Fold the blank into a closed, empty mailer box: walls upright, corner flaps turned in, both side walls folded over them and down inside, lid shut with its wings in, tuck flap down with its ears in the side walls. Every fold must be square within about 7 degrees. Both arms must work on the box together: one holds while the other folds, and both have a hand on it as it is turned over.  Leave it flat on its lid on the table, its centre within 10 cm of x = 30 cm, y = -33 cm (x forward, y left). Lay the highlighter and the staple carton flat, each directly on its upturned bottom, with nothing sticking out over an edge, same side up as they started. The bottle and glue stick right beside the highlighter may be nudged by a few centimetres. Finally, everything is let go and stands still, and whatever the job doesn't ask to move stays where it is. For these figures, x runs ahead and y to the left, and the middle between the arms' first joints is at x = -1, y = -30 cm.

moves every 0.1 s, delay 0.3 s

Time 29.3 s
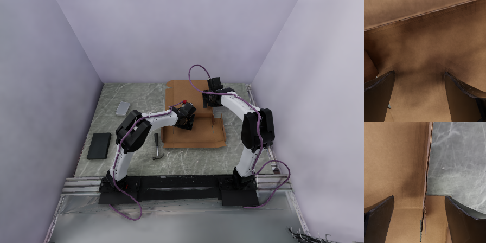C559 R552688398505580560599489506069 L508711371512586549597500476070

R501500502 L495507497
R501500502 L494507497
R500500502 L494507497
L495507497
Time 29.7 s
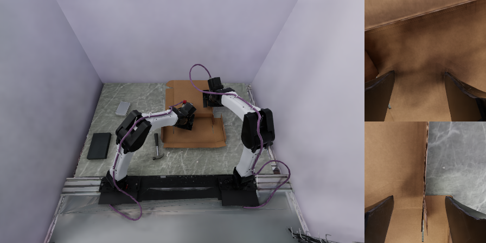C559 R552688398505580560600491504070 L508711371512586549597500476070

L495507497
L495507497
L495507497
L495507497
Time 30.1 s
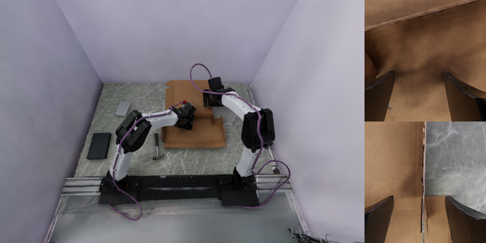C559 R552688398505580560600492502070 L508711371512586549597500476070

L494507497
R500484499 L494507497
R500467499 L495507497
R501459491 L495507497
R501456483502499501500 L494507497
R503474465502498501500 L495507497
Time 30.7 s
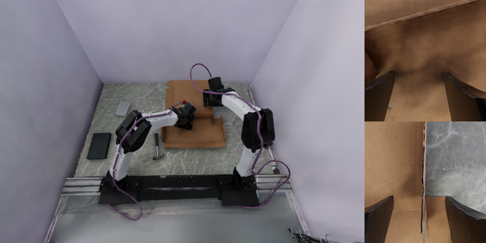C559 R552687398505580560600492502070 L508711371512586549597500476070

R503489454502498502500 L495507497
R502504451501498502500 L495507497
R497508457503498503500 L495507497
R494507462506497505500 L495507497
